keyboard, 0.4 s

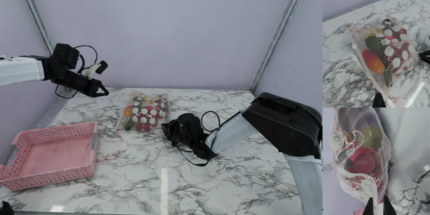R 21 527 489, -56 37 74, 23 93 -29, 13. L -222 384 539, 58 68 44, 74 -22 -63, 0. Camera 574, 1 65 76, 100 -2 0

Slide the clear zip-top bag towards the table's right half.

R> d31 r1 s36 x13 L> d13 f10 s1 i5 e15 j3
